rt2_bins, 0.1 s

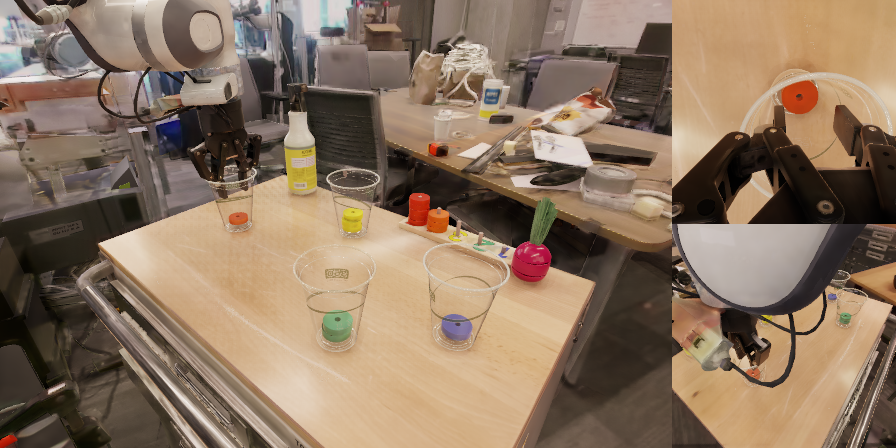R 565 264 78, 0 1 -100, 100 -3 0, 42. Camera 216 -332 355, 64 61 -47, 68 -73 -2

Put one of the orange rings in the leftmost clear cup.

0 128 128 128 128 128 128 131
